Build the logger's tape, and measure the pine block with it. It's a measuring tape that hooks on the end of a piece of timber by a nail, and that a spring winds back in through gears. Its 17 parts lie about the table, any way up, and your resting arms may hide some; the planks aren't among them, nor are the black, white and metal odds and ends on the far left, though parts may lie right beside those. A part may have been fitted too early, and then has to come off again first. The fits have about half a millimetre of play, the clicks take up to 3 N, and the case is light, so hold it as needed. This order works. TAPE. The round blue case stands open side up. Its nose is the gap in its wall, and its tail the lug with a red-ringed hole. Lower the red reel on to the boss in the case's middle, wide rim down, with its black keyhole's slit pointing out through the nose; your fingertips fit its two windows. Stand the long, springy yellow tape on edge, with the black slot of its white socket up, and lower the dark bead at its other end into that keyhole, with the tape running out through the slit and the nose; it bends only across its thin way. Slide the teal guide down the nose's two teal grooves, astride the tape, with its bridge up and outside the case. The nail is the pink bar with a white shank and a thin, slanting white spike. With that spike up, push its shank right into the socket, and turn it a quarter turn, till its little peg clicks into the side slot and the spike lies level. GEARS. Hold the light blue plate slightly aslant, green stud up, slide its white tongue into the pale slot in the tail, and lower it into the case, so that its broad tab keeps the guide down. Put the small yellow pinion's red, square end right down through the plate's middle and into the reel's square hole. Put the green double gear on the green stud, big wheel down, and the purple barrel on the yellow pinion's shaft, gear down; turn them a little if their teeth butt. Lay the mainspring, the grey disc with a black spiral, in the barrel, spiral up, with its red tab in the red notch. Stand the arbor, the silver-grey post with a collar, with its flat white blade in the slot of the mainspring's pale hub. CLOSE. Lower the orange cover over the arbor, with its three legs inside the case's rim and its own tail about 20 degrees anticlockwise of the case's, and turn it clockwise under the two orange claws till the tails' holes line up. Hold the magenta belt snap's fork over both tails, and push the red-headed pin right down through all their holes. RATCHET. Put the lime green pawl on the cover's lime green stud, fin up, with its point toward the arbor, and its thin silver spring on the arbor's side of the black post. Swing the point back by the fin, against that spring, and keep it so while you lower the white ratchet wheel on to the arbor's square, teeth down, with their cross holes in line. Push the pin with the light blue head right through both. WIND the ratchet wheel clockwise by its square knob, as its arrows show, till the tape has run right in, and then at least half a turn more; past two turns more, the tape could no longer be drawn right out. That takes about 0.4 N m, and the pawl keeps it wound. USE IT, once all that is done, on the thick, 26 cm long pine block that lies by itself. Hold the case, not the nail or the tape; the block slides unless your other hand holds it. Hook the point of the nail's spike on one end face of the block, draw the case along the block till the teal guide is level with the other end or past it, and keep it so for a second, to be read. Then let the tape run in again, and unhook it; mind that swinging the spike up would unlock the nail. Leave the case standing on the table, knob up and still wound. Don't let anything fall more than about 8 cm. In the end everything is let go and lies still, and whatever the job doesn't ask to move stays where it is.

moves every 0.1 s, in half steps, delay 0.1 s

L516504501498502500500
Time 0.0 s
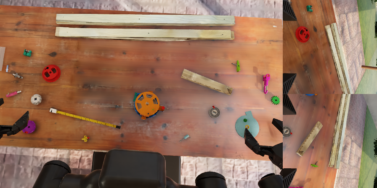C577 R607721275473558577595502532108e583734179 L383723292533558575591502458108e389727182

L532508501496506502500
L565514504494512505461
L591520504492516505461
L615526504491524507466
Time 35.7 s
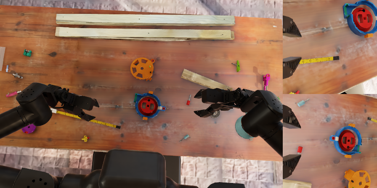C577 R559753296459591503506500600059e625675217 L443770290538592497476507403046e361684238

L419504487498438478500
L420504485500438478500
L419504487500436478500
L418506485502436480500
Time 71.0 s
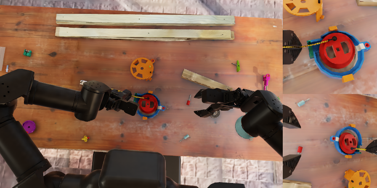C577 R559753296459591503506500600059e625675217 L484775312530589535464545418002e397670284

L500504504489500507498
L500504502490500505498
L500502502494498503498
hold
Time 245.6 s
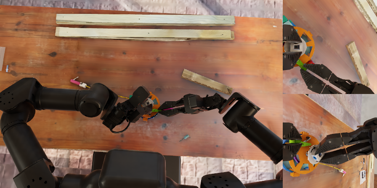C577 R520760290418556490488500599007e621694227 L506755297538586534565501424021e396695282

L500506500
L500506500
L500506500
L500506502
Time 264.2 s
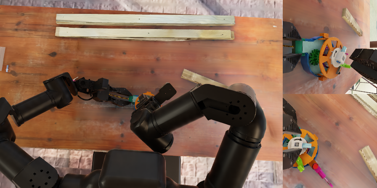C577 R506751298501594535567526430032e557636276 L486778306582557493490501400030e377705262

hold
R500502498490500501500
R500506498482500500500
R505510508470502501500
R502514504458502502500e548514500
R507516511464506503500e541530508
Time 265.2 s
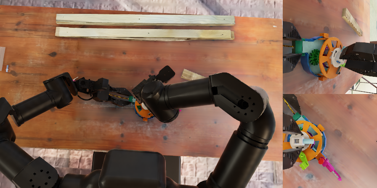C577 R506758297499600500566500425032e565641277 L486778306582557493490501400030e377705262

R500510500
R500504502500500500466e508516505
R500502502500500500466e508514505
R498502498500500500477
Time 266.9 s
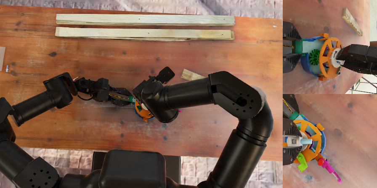C577 R506760297499600500565500424020e566644279 L486778306582557493490501400030e377705262

R498500502500540500490
R498500502500556500490
R496500500500568500490
R496500500500576500490e496570522
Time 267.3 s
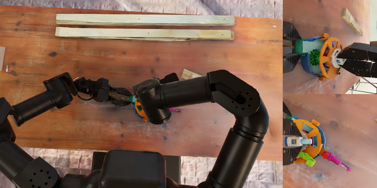C577 R506760297499600500536501407020e565649281 L486778306582557493490501400030e377705262

R496500500498574500490e498570520
R496500502498570502490
R496502502498570502490
R498502502498574502490
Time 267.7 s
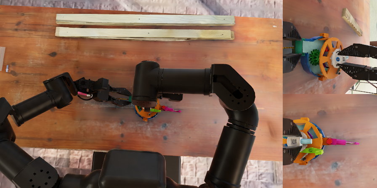C577 R506760296500600501485501401020e564659284 L486778306582557493490501400030e377705262

R499500506498582500490e507460489
R503502506498584500490e517462486
R505502506500582500490
R505502506500582500490
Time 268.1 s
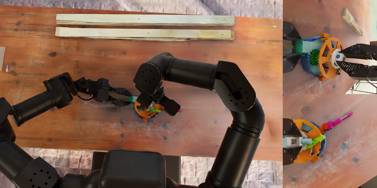C577 R505759297499600500433500426020e567655282 L486778306582557493490501400030e377705262

R504502504500580500490
R504502504502580500490e557514485
R502500504502580500490e559524485
R502500502500580500490
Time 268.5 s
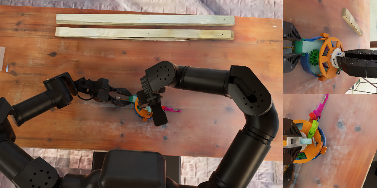C577 R505760297500600501403500477020e576653279 L486778306582557493490501400030e377705262

R502500502500578500490
R502500502502578500490
R502500504502578500490e522530496
R502500502502578500490e512542503
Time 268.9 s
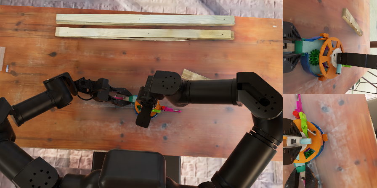C577 R505760297500600500407500536020e582656277 L486778306582557493490501400030e377705262

R500500502500580500490
R500500502500580500490
R500500502502570500490
R500500502500560500490
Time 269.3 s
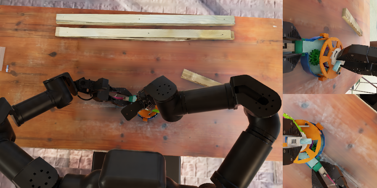C577 R506760298500600500443500582020e582664279 L486778306582557493490501400030e377705262

R500500502500550500490e479566514
R498502502500546500490e479570512
R498502502500544500490
R498502502498544500490
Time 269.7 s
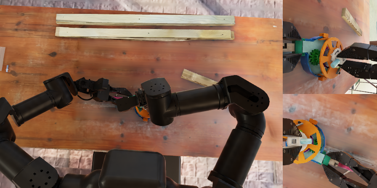C577 R506759298501600501476499597020e577675281 L486778306582557492490501400030e377705262

R498502504498544500490
R500500504498550500490
R500500504500556500490e480470506
R500500504500562500490e488450503
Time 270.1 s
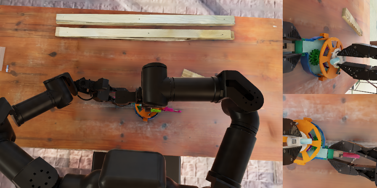C577 R506760298500600501502499600020e573673283 L486778306582557492490501400030e377705262

R500500504498570498490e494436499
R503500506498576498490e499440494
R505502506500578498490
R505502506500572500490
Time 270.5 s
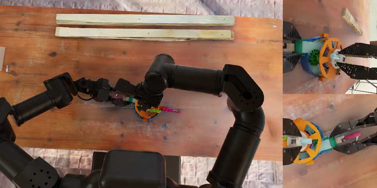C577 R506759297501600500547500588020e572665283 L486778306582557492490501400030e377705262

R505502506500566500490
R504502504500562500490
R502502504500544500490
R502502504500526500490
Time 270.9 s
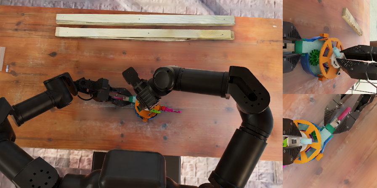C577 R506759297500600499581500558020e576662281 L486778306582557492490501400030e377705262

R502502504502512500490
hold
hold
R502502504
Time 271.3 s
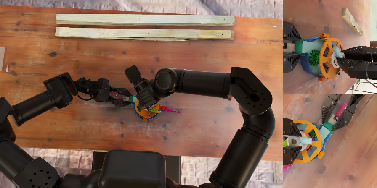C577 R506759297500600499586500552020e578662280 L486778306582557492490501400030e377705262

R502502504
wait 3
R502502504500486500490
R502500504500470500490
R500500502500480498516
R500500502500494498516
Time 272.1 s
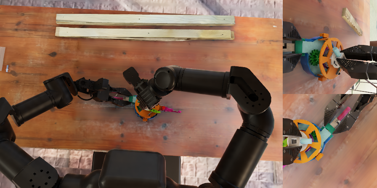C577 R506759297500600499579501561021e577661281 L486778306582557492490501400030e377705262

R502502502500498500513
R502500502502500500505
R500500502
hold
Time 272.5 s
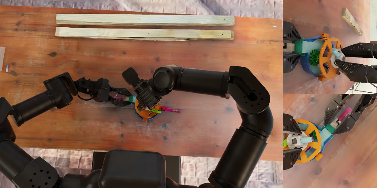C577 R507760297500600499578500562034e576661281 L486778306582557492490501400030e377705262

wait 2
R500486502500498500500
R500470502500494500500
R498468504506482501500
R496474504512470505500
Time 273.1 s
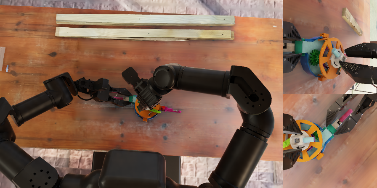C577 R507757297501600500575500566034e577660280 L486778306582557492490501400030e377705262

R498482500519452510500
R498486500523438512500
R495490494527424514500
R494488495534412517500e575568467
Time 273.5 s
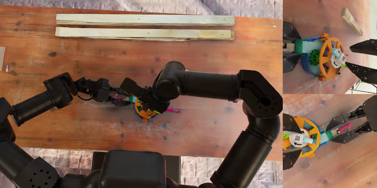C577 R507753299491599514544491589034e583661278 L486778306582557492490501400030e377705262

R495488490535410513500e586564452
R495488492539404511500e600530429
R499488492546392500500e597490419
R503490488555378489500e594464409
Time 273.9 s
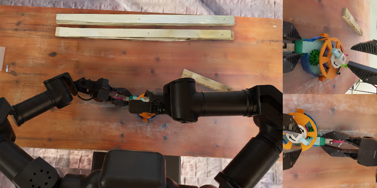C577 R505752301473593526499473596034e595668271 L486778306582557492490501400030e377705262

R504490476564362478500e588452406
R509494463571348468500e582452403
R516504450564334456500e561446420
R527516441559322443500e532442449
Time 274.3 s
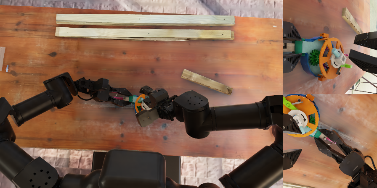C577 R500748306459585534459450576034e604664263 L486778306582557492490501400030e377705262

R547534444544320428500e482428500
R569550460529330417500e426422549
R576550479520340412500e375422583
R574540498514350412500e336432601
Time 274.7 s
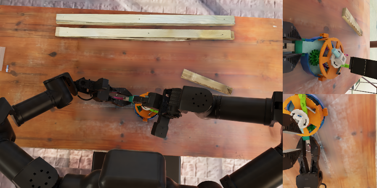C577 R497749297457589516411455511034e600656263 L486778306582557492490501400030e377705262

R561526511509372421500e327450593
R540510519506396435500e332472577
R516510517502432460500e378496551
R493518509500468482500
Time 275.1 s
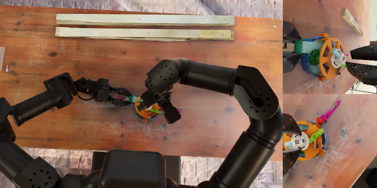C577 R506754297494600501418496442034e575648277 L486778306582557492490501400029e377705262

R498528500499488492500
R498530498
R500522498e509528507
R500512498e510522505
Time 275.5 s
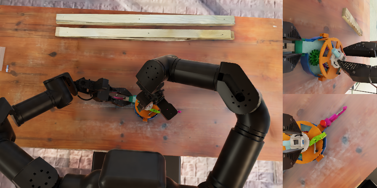C577 R505759297500600501424501435034e568651281 L486778306582557492490501400029e377705262

R498502498498500502465
R500500500500500502465
R500500500500500500476
R502500502500500500480
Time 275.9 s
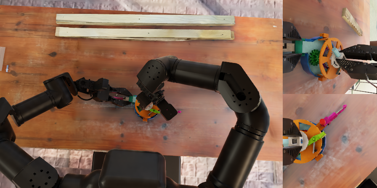C577 R505760297499600500424500435021e569653281 L486778306582557492490501400029e377705262

R502500502500500500480
R502500502500500500480
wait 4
R500500500500510500490 L500498500
R500500500500522500490
R500500500500542500490
R500500500500556500490
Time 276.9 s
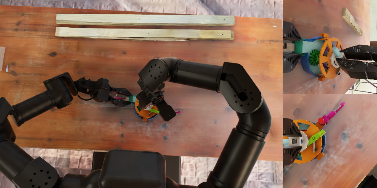C577 R505760297499600500417500445021e571653281 L486778306582557492490501400029e377704262

R502500500500570500490e551512486
R502500500500578500490e555520485
R502500496500580500490
R500500496500580500490
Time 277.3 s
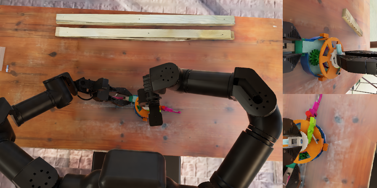C577 R505760298500600500400500495020e579655278 L486778307582557493491501400029e377704262

R500500498500578500490
R500500498500578500490e518530498
R500500498502578500490e512542505
R498500496500580500490
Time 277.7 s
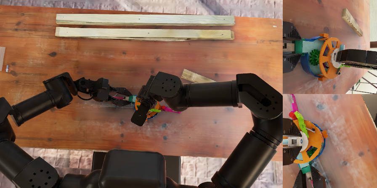C577 R506760298501600501415500552020e583658277 L486778307582557493491501400029e377704262

R498500496500576500490
R498500498500574500490
R498500498500562500490e477568516
R496500498500552500490e477574514
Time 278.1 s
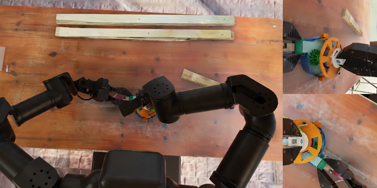C577 R506760298501600500455500590020e580667280 L486778307582557493490501400029e377704262

R496500498500548502490
R496500498500546502490
R496502498500546500490
R498498500500552498490e465462513
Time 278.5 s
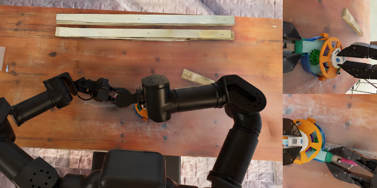C577 R506760298500600501486500599020e576677282 L486778307582557493491501400029e377704262

R500498500500560498490e471464509
R500498500498566498490e480450504
R500498500498576498490e490438499
R500498500498584498490e498438496
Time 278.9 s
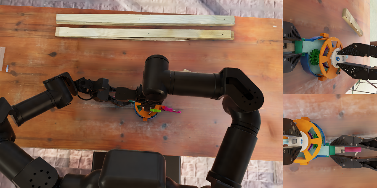C577 R506760298500600501515499599020e572670283 L486778307582557493491501400029e377704262

R502498502500590498490e507448491
R504500504500588498490e517464488
R504500502500572498490
R504500502500560498490
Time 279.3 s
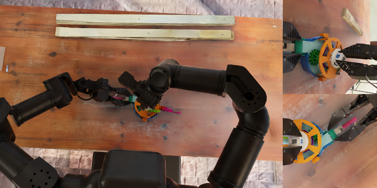C577 R506760297500600499568500573020e574662282 L486778306582557492490501400029e377704262

R504500502500542500490
R502500500500526500490
R502500500500510500490
hold
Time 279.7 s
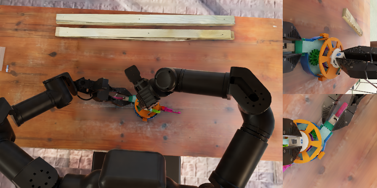C577 R506760297500600499585501552020e577662280 L486778306582557492490501400029e377704262

R502500500502486498490
R502500500502474498490
R502500500500474498490e492510505
R502500502500480500490e496512504
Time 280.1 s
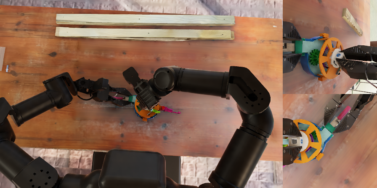C577 R506760297500600499579500561020e576662281 L486778306582557493490501400029e377704262

R500500500500490500490
hold
hold
hold
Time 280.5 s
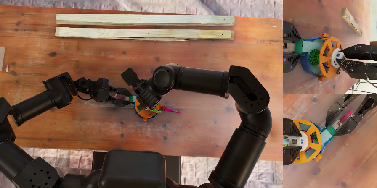C577 R507760297500600499575501566020e576663281 L486778307582557493490501400029e377704262

R500500500500500500516 L500500500500500500521
R500500500500500500516 L500500500500500500521
R500500500500500500513 L500500500500500500518
R500500498500500500505 L500500500500500500508
hold
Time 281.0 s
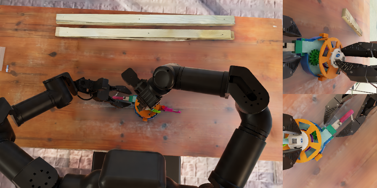C577 R507760298500600499575500566034e576663281 L486778307582557493490501400048e377704262

hold
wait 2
R500484498 L492488501
R500468500500502500500 L486476501
R498466504504490504534 L477458510
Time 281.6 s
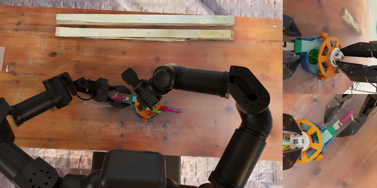C577 R507758297500600499575501566034e577662281 L485776306582557492490501400049e377703261

R498472504507476509534 L473448512500498500500
R498480500512456519525 L483448538502490500490
R498486500514440525509 L493454555502484498490
R496488496515428529500 L500456564502482496493
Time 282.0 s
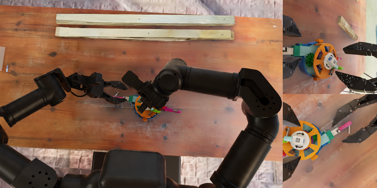C577 R507753298490599505556502583067e582663278 L482767311582556496495501400045e373699260

R494484497519420532500 L500462568500480496500
R495484494521412528500e589550440 L501472554502486498500
R500486500524414522500e587522434 L499480536502492500500
R507486493521422514500e573506439 L500490518
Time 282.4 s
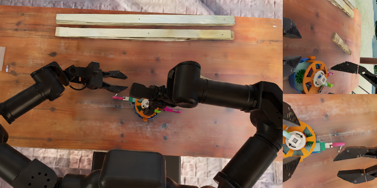C577 R504752299470595506515498599068e595672272 L482760323584554506506501400041e374697261

R513488485530408497500e554490451 L499496508
R515494483539396483500e535478465
R515498483544390474500e520470478
R517502484547390468500e511468487
